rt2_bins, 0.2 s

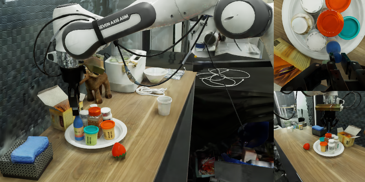R 692 -60 115, 0 0 -100, -35 94 0, 14. Camera 286 742 569, 22 -89 -40, -97 -24 0

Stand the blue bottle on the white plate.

0 128 128 128 128 128 128 255
